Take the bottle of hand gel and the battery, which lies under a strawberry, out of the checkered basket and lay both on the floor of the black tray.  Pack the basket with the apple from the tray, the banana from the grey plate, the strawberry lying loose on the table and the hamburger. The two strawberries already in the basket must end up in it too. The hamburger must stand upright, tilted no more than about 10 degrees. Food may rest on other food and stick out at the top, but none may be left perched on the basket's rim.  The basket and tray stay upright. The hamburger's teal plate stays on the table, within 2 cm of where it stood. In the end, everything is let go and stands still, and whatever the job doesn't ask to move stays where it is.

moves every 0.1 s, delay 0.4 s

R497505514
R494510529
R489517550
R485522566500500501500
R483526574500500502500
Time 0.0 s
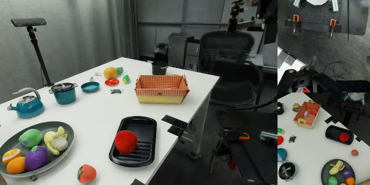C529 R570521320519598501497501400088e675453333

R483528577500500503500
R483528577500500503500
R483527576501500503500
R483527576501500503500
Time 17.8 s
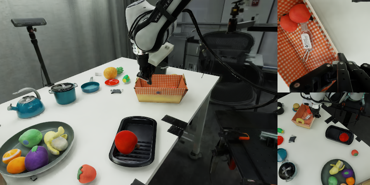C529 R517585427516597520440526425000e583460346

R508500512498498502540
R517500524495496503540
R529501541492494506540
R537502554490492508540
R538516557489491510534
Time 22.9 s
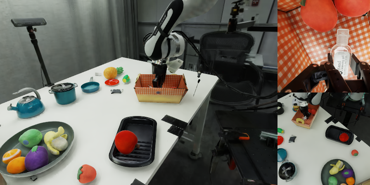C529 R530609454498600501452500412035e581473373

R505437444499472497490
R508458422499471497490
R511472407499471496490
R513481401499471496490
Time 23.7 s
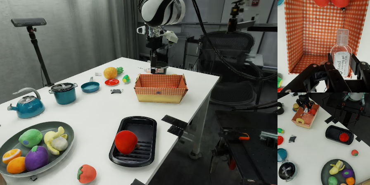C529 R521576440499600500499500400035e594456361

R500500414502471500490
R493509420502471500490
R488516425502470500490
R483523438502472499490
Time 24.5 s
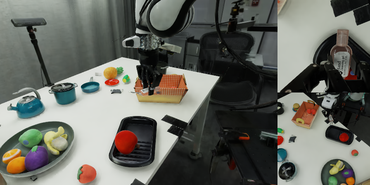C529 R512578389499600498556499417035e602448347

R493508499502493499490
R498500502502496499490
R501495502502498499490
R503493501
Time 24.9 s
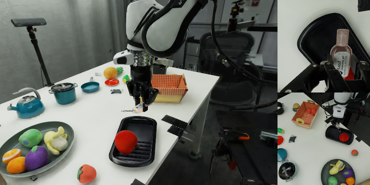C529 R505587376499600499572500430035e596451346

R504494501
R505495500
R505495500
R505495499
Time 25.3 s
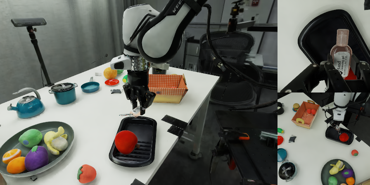C529 R503590376499600499574500433035e593453347

R505495499
R505497499
R505498499
R504500499
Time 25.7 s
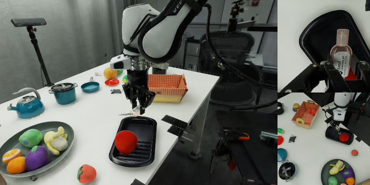C529 R503589377500600500575501434035e593453346

R503501499
R502501499
hold
hold
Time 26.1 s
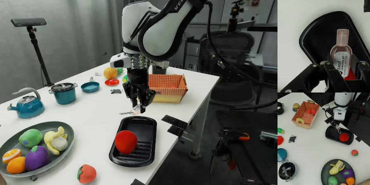C529 R503588377500600501575500434035e594452346

hold
hold
R496511505
R493523510
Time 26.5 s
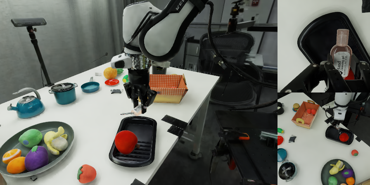C529 R504588376501600501575500434035e594452346

R493540512
R491555513
R492560509
R493559506
R493549502
R492540500498499502490
R491530499498499503490
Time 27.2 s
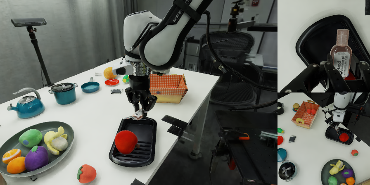C529 R505596378502600501574500433035e590455347

R491524499498499503490
R491518500498499503490
R491513501498500503490
R490510501498500503514
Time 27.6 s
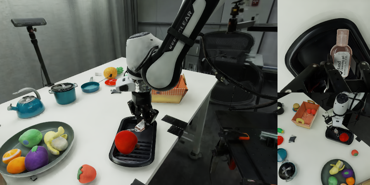C529 R507609378503600502575499433035e582461348

R490508501498500503514
R491508501498500502514
R491508501498500502508
R492508502
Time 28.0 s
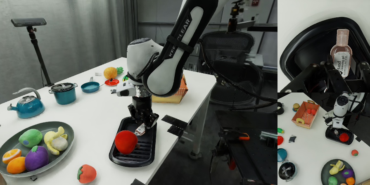C529 R507613377503600503575500434035e580462349

R494507502
R496505501
R498502500
hold
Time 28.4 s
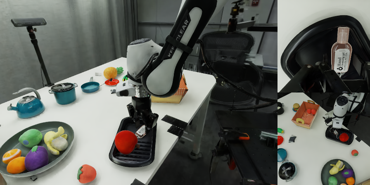C529 R506613377501600502575500434049e580463349

R500498499
R501498500
R501498500
R502498500
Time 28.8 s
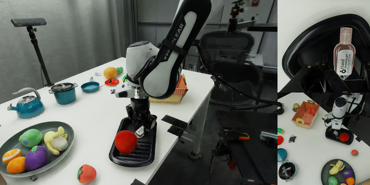C529 R505615378501600501575500434049e578465350

R502498500
R502498500
R502498500
R502498500
R502498500
R502498500
R502498500
R502498500
R502499500
R502499500
R503500500
R502500500
R502500500
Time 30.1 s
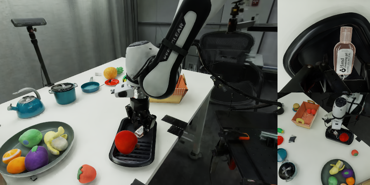C529 R504615378500600501575500434049e578464350

hold
hold
hold
R502491504
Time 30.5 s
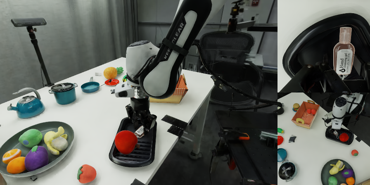C529 R504615378500600501575500434049e579464350

R504483508
R508469514
R511458519499501500500
R516445527499512500500
R520435532499524500500
R525433539499533499539
R527435541499537499539
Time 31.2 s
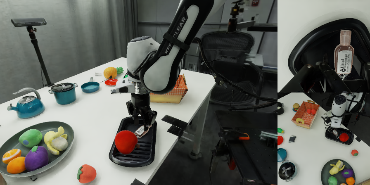C529 R505610380500600501575501434049e582462350

R530445548499539500536
R532455554500540500527
R534470561500540499517
R535481565500541499508
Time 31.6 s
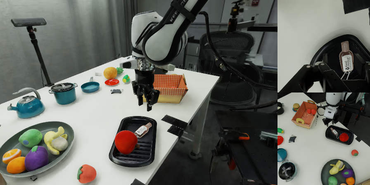C529 R510592392500600501559501419056e593454350

R534493568500541498500
R531501571500541498500
R528508572499540499500
R525513574499540498500
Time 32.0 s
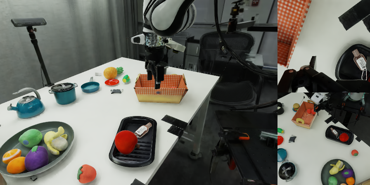C529 R521578409499600500523500403088e603449351

R525516577500540498500
R524518579500541497500
R524518579500541497500
R523518580499540497500
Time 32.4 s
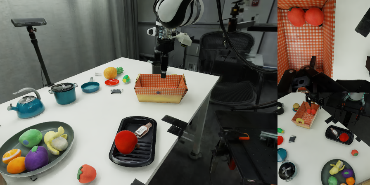C529 R534576430499600500482500402088e605449356

R523518581499540497500
R524518582500540497500
R522518579500538497500
R520518574500535497500
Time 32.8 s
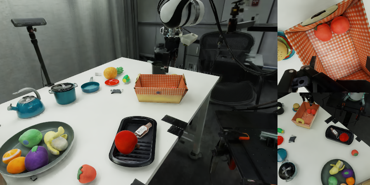C529 R545579451499600500444499417088e600454363

R515516563499530497500
R510515554499525498500
R503512537499516498500
R497510523499509498500
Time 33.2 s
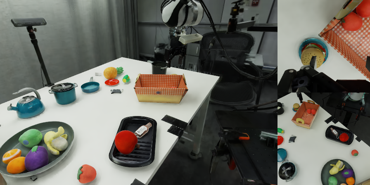C529 R555581472498600500417499445088e595461373

R494509513499505498500
R493508508500504498500
R494507507500503498500
R495507506500502498500
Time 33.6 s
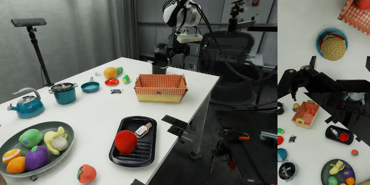C529 R561583486499600500406498465088e593468381

R496507505
R497506504
R498503503
hold
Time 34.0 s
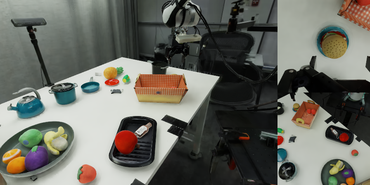C529 R560584486499600500406499467088e592470382

hold
R501497499
R502498499
R502498498
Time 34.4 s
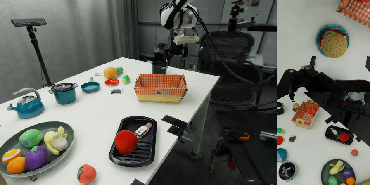C529 R559586488500600499405500468088e591472383

R502498498
R502499498
R502499498
R501499498
R501499498
R502513498
R503527498
R503544498
R501556502
R500557505
R499552507
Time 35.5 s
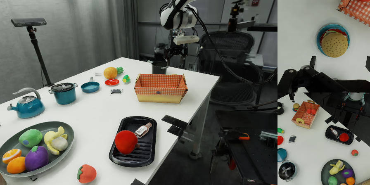C529 R559587487501600499405501468088e590473384

R498541508
R496532509
R495520509502499502500
R495512510502499502500
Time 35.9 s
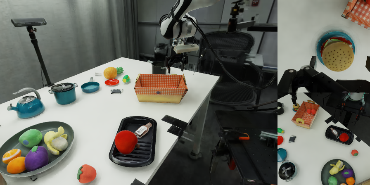C529 R561599486502600497405501469088e588477386

R494507510502499502500
R494506510502499503500
R495504510502499503460
R496503508502499502460
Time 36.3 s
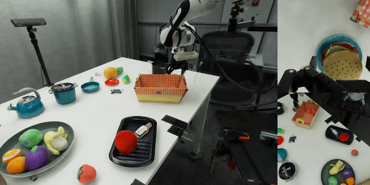C529 R561607485503600497405502469088e587481388

R498503506501499501460
R498502504501499500460
R498503503501499500460
R499504502501499500460
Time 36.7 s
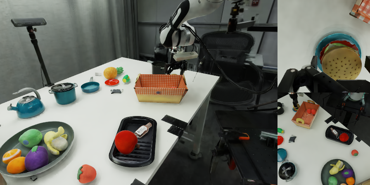C529 R560608486501600498405500469080e587481389

R499503502501499500460
R499503502501499500460
R499503501
R499503501
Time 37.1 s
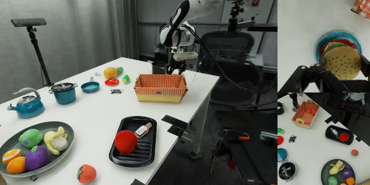C529 R560607487501600499405500469063e587482389

R500503501
R500503500
R500503500
R500503500
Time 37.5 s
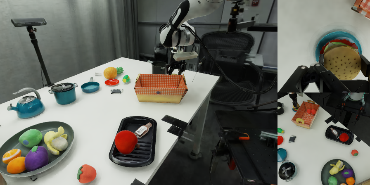C529 R560607487501600499405500468063e587482389

R500503500
R500503500
R500503500
R500503500
R500503500
R500503499
R501503499
R501503499
R501503499
R501503499
R501503499
R500494499
R500485499
R498469499
R497453499
R496432495499510500490
R496415488498519499490
R493406476497529499490
R490404466497534498490
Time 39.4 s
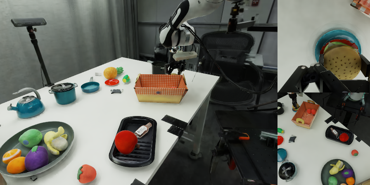C529 R558605489500600501405500467063e587480388

R485421448497537498490
R482439433497539498490
R482471420496540498490
R484494413496540498490
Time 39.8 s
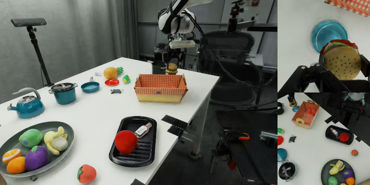C529 R555588490498600502401498485063e588474383

R488515415496535498490
R491527420498530498490
R494540439498520498490
R495549457499512498490
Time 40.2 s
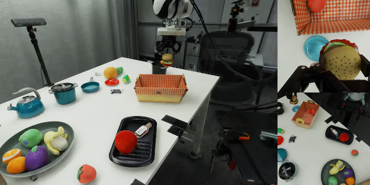C529 R542573473498600501404498528063e588465371

R495550478499507499490
R495550494499505500490
R495541502499504500490
R495532506498503500490
